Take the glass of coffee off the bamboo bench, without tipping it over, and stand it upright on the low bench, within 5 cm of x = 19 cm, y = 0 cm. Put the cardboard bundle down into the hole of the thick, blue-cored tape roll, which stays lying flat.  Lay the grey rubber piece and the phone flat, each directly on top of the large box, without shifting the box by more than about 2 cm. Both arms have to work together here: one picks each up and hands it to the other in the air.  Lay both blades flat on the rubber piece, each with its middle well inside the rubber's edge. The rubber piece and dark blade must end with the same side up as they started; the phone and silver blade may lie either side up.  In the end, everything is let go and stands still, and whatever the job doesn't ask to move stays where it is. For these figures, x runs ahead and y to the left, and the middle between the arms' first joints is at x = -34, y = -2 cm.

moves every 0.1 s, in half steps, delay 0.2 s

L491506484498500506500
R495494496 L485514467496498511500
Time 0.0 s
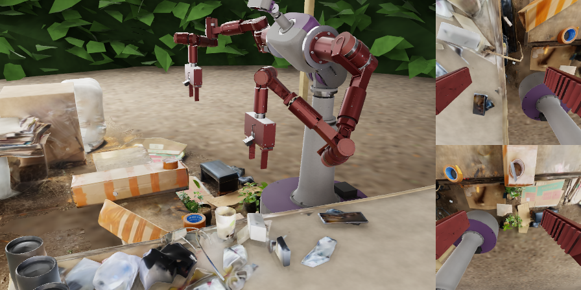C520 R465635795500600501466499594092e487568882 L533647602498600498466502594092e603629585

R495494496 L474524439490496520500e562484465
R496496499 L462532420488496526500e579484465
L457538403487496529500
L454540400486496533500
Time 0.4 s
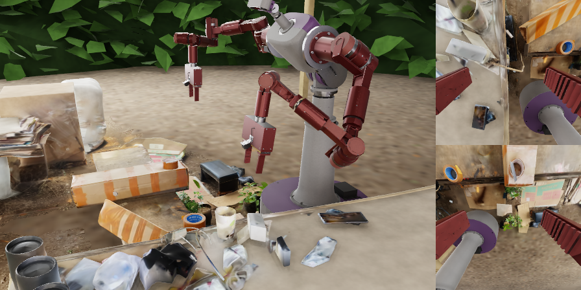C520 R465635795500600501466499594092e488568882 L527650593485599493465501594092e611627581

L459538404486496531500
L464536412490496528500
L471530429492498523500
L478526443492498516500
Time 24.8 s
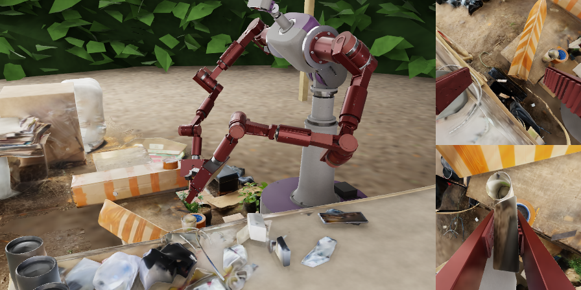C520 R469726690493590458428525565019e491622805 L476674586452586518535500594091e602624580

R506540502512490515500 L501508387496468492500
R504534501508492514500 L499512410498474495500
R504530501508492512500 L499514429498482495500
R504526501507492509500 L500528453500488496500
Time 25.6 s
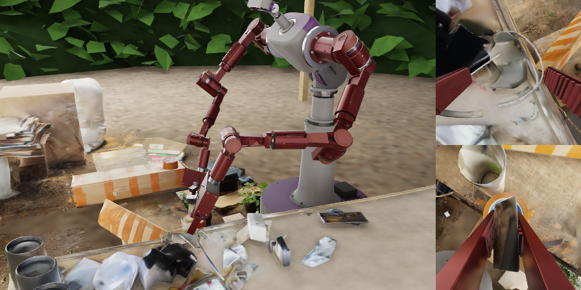C520 R469740691479593468417501556018e496623794 L477682552457590500502501600091e596619577

L500504500
hold
hold
hold
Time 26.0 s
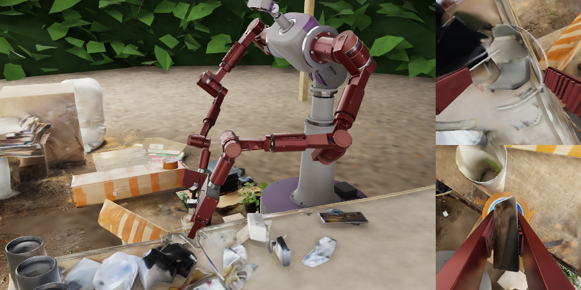C520 R469740691479593469417500556018e497624793 L477685552457591500502501600091e596620578

R500518500 L497506501
R498534499 L496512500
R501542498 L495520502
R501542498 L493524502502500501500
R503542499 L495524502
R504538500 L497522503
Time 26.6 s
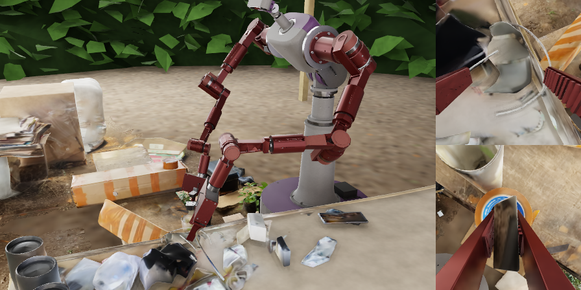C520 R468748691479593469417499555018e500625789 L476688552457590500502501600091e595621579

R503530499 L499520502
R503528499 L500516500
R503518499 L500512500
R503512499 L500510500
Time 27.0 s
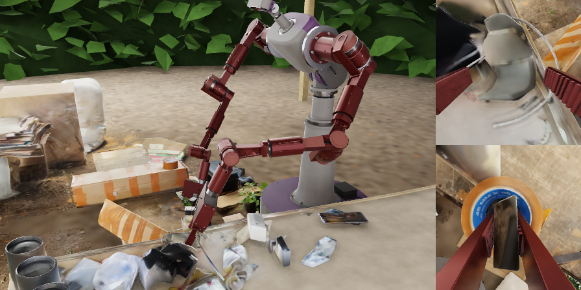C520 R468755691479593469417499555018e505626782 L474692552457590500503501600091e594621580

R501504498 L500506500
hold
hold
hold
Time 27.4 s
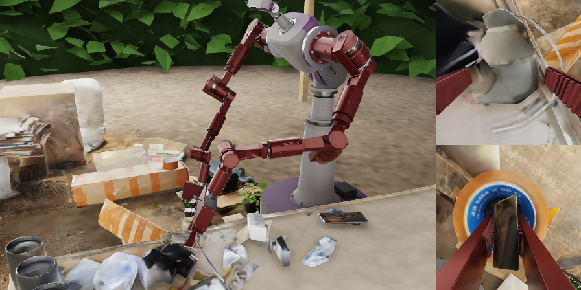C520 R468757691479593469417499555018e507625779 L474693552457590500503501600091e594622581

hold
L506504502
L508506503
L506504502
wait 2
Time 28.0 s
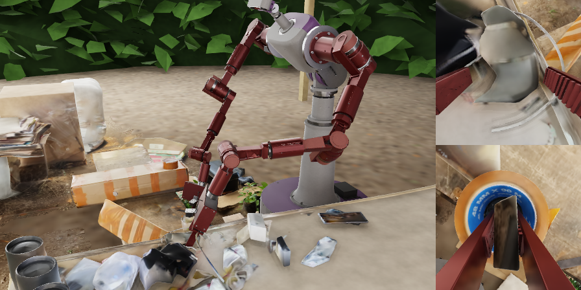C520 R468757691479593469417499555018e507625779 L475693552456590500503502600091e594622581

hold
R500502500499500502514 L501502503502498501494
R500502500499500502514 L502502501500498500494
R500500500500500500505 L500500500500500500489
L500500500500500500489
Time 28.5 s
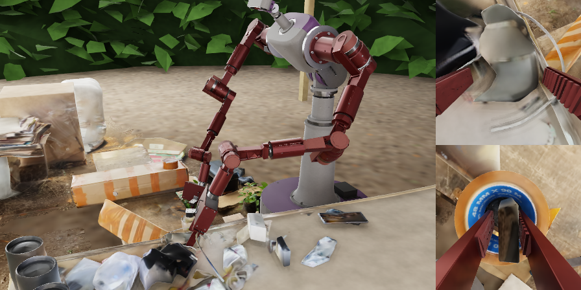C520 R468757691478592469417500556029e507626779 L475694552456590500502501600088e595622581

L500500500500500500489
L499500502500500500489
L500500500500500500494
L500500500500500500494
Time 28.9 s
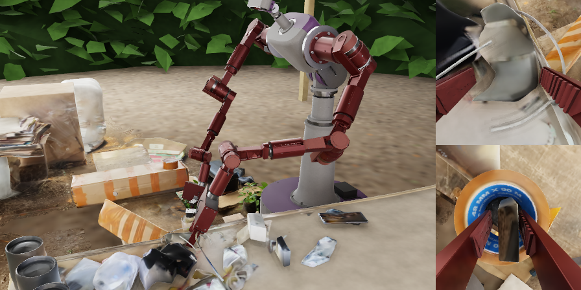C520 R468757691478592469417499556032e507626779 L475694552456590500502501600080e595622581

L500500500500500500494
L500500500500500500504
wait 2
R502486501 L499480504
R502474501 L497460508
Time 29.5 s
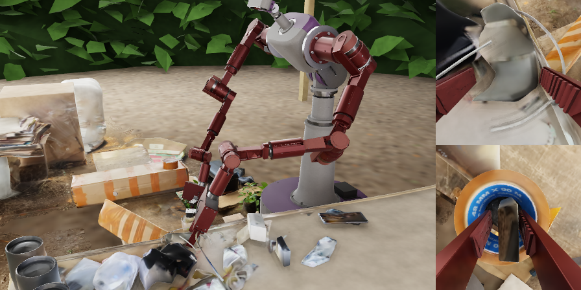C520 R468757691478592469417499556032e506626780 L475694552456590500502501600080e595622581

R500454504 L494446521500504500500
R503436503 L494440534500508500500
R500422506499494502500 L493454555499514502500
R497412508499490502500 L494472568499518502500
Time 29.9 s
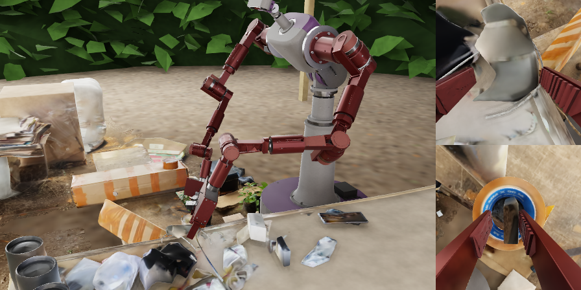C520 R471750691479593469417501556032e502625788 L475687557458591502504500600080e595622580

R491406514497480501511 L493486593500526500500
R488406515496470500511 L491496612498532499500
R482408519494466500540 L491500622500534500500
R480408518494464500540 L491500622500534500500
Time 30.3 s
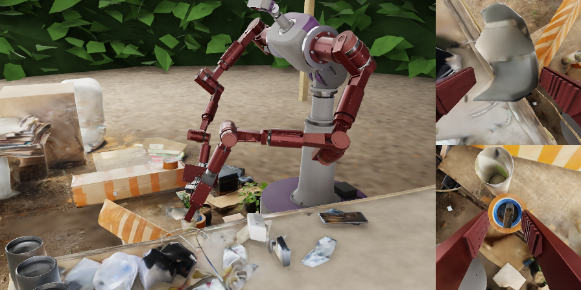C520 R470732693483592465411501546041e491620801 L474681573458590508519501598080e595622581

R480408520493464502528 L492502625499534502500
R483406517493464502511 L492504625499534502500
R483406517494464500500 L493508623500534500500
R481406516494464500500 L492508625500534500500
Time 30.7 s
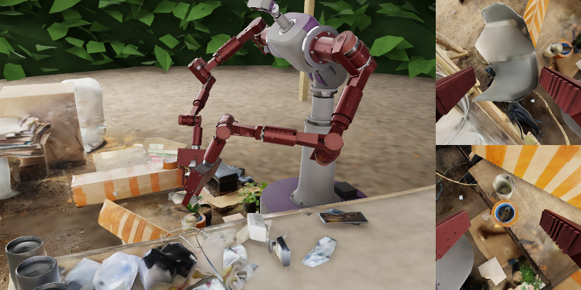C520 R468712696493590457402502519090e480610814 L472681599461590518543501590080e592625586

R481412516494464500500 L493508623500534500500
R484416515494466500500 L493510623500534500500
R487428512494472500500 L493512621499534502500
R488434510496476500500 L495512624501534503500
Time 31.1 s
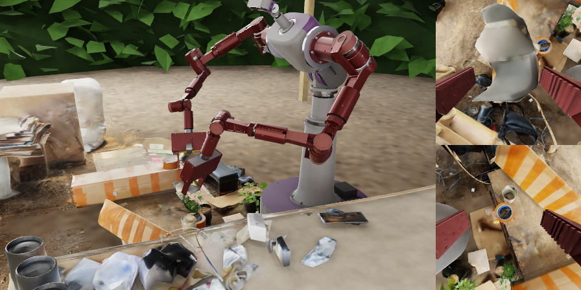C520 R465693700506588453401502490092e474601822 L471684626467591527564501577080e585627593

R491448507497480501500 L495512624502534501500
R492458504496484500500 L495514624500534500500
R497476497498486499500 L493512617500530500500
R501492492498490499500 L495510607500528500500
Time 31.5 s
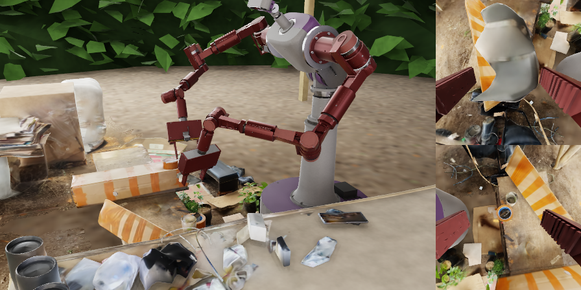C520 R463681702515586452404501473092e472596825 L471687652475590535582501558080e577628602

R504506482 L495508588499524502500
R508520479500496500500 L496506569499520502500
R507518481 L496502550500514500500
R504514489 L497502531500508500500
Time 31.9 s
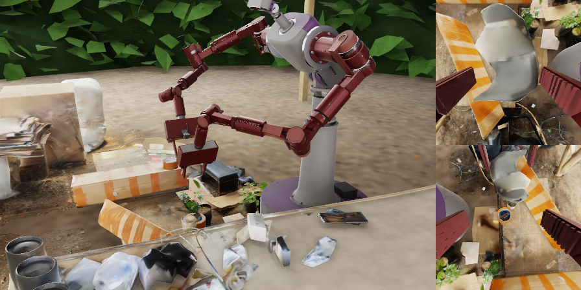C520 R463679699518585451406501466092e471596823 L470690673482590539591501541080e569628612

R502506494 L498500516
L499500504
hold
hold
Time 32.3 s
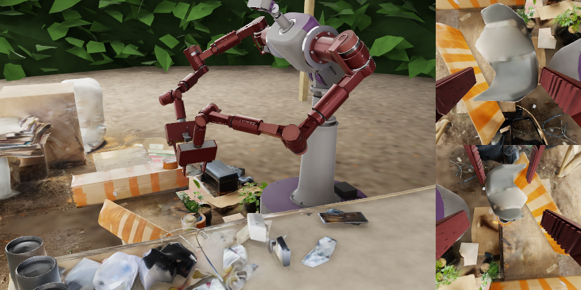C520 R464681697518586452406501465092e472598819 L470691679484591540593500536080e566627615

R503514486
R507528470
R513538458
R517544455
R515534465
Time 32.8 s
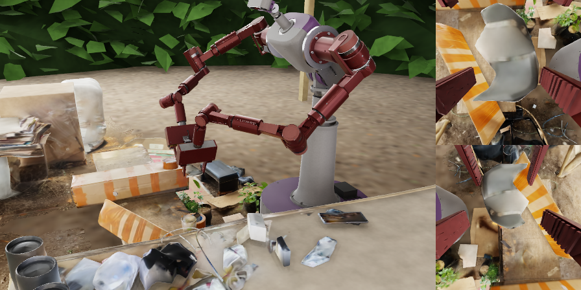C520 R464685693518586452406500465092e473600816 L470691679484590540593500536080e566627615

R511522476
R505510487
R501502496
hold
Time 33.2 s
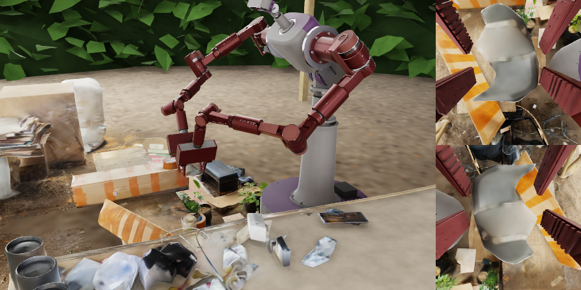C520 R467691687518586452406501465092e476603808 L470691679484590540593500536080e566627615

hold
R500500500500502500494
R500500500500502500494
R500500500500500500489
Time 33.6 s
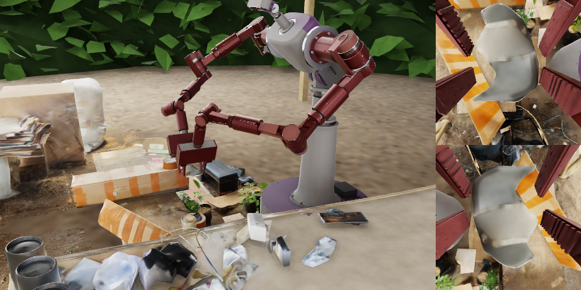C520 R467692687518586451406500466090e476603808 L470691679484590540593500536080e566627615

R500500500500500500489
R500500500500500500489
R500500500500500500489
R500500500500500500489
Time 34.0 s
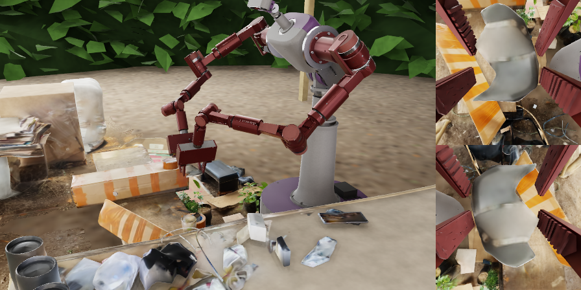C520 R467692687518586452406501466078e476603808 L470691678484590540593501536080e566627615

R500500500500500500494
R500500500500500500494
R500500500500500500494
R500500500500500500504
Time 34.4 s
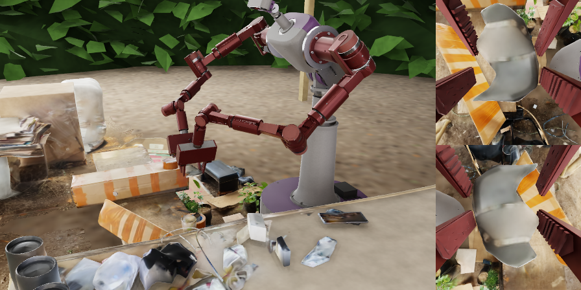C520 R467692687518586452406501466076e476603808 L470691678484590540593501536080e566627615

hold
hold
L500500500500500500514
L500498500500500500511
L500500500500500500505
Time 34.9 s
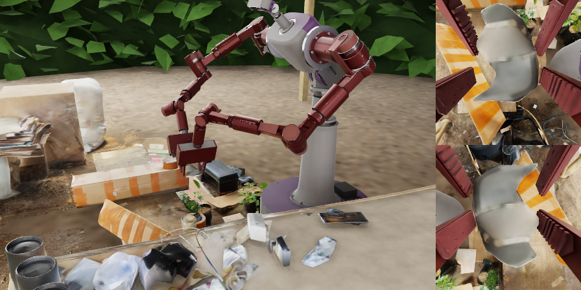C520 R467692687518586452406501466076e476603808 L470691678484590540593501536083e566627615

hold
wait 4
R495500513 L505484487
R490500526 L509468476
R480500548500502500500 L523456451498496499500
